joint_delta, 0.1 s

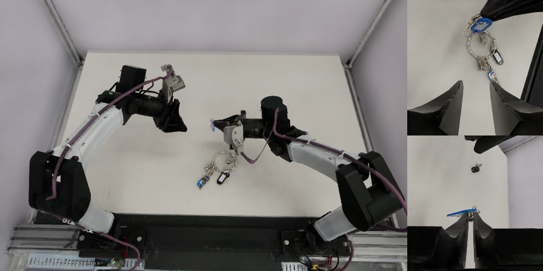R joints 29 88 46 19 -50 -68, 316 -7 179, 16 95 -26, 65 9 75, 2. L joints -15 87 68 -30 50 18, 306 99 195, 16 -84 -52, -86 -38 35, 33. Camera -171 21 956, 50 1 -87, 2 -100 0

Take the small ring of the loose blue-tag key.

R497493501482503490498 L494500499502489495497
